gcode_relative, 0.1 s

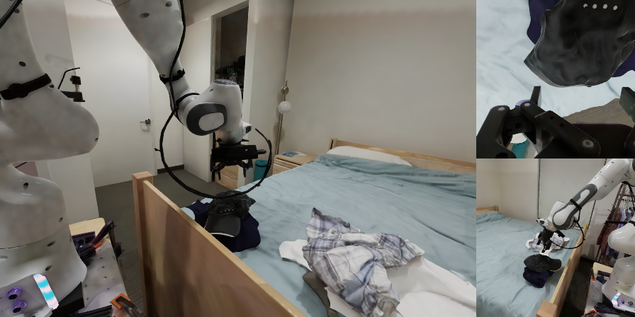R 520 11 336, 30 20 -93, -81 57 -14, 88. Camera 82 -503 594, 64 72 -26, 75 -65 6

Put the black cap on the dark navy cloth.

G91 G1 X0.0 Y-0.5 Z2.4 A0.0 B0.0 C0.0 S88.3
